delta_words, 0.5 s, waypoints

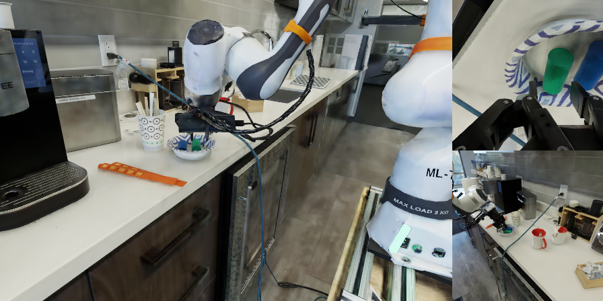R -65 279 747, -8 83 55, -99 0 -15, 40. Camera 336, 2 40 92, 100 -5 0

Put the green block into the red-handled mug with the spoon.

R left 8 down 35 away 2 tipaway 1 cw 1
